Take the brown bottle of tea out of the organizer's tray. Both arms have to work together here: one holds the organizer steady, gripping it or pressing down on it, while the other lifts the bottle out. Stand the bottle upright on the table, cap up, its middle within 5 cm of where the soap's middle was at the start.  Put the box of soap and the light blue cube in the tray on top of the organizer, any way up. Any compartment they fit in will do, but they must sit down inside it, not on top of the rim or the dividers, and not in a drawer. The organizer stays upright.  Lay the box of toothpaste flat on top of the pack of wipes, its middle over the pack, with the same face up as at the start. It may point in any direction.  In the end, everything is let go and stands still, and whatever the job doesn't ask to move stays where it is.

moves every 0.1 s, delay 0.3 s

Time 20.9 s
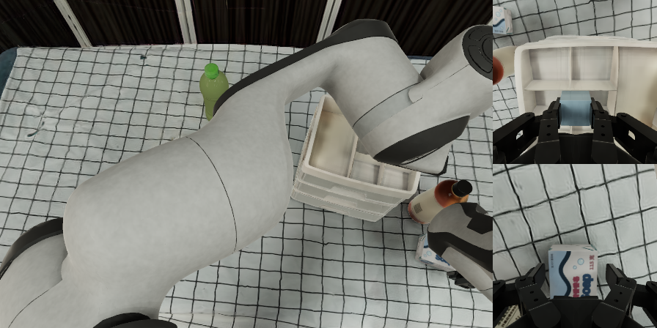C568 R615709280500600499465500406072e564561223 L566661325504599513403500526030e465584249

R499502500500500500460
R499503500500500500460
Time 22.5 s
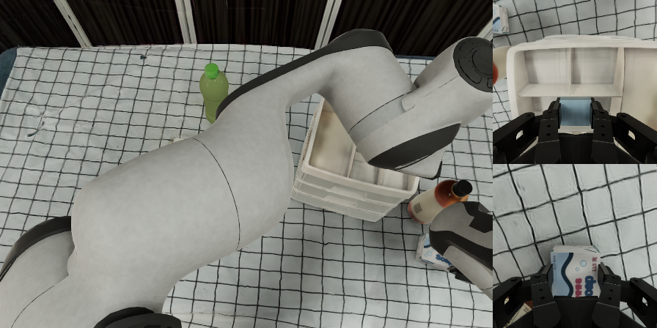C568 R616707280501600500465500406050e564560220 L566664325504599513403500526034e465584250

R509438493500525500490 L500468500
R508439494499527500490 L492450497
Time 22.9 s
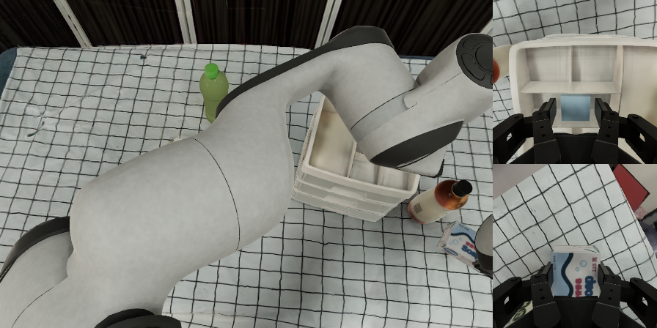C568 R618682279500600501442501419050e568552197 L566660326504599514403500526048e465584249

R477447512499529499490 L451470489496500500500
R460462522499526500490 L441486487496500500507
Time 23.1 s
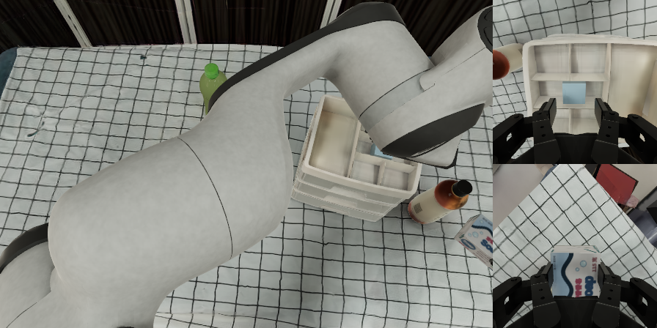C568 R619669278499600501426500433050e570550186 L564649325503599514403500526048e464580246

R455471526499523500490 L440492485497501500507
R451482528500520500490 L442496484497501500508
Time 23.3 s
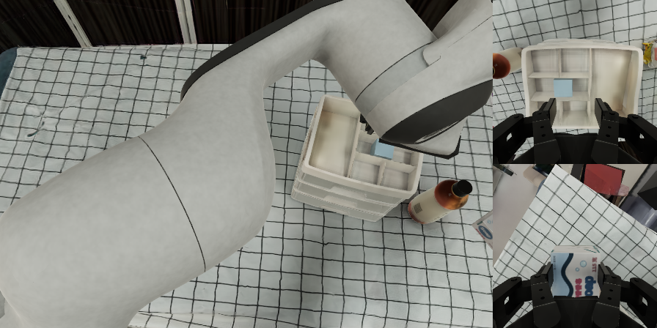C568 R617658279500600501413500450050e570550179 L557640324502599512403499526048e459574243

R449485530500518500490 L441497484497500500500
R448491531500516500490 L440498485497500500506
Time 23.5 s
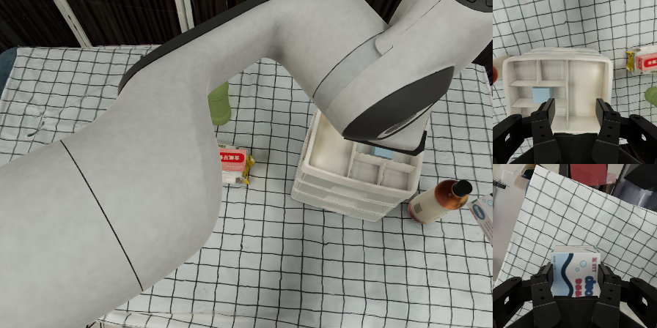C568 R608650284500600500405500468050e569550177 L544637321502600509403499526053e451567238

R449494531499514500490 L442498485497500500500
R448496532500513500490 L442498485497500500508
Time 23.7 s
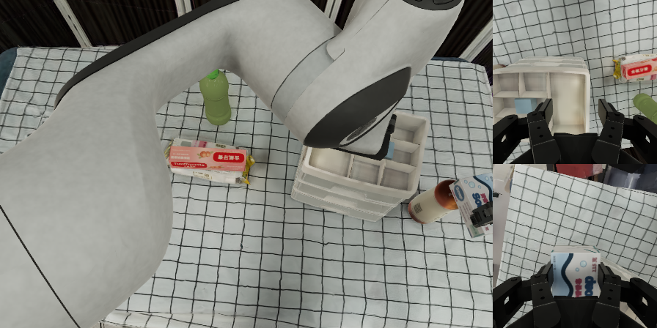C568 R597647290500600501402500481050e567550179 L532636318501600507404500526057e446561230

R448497532500512500490 L442498485497500501500
R449499531500511500490 L452498488497500500505
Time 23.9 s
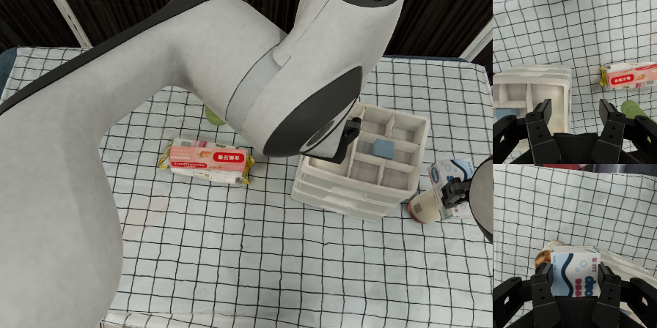C568 R586645296500600500400500493050e565549183 L519635316501600505403500526060e442556221

R449500531500511500490 L463499490
R449500532500511500490 L483501495
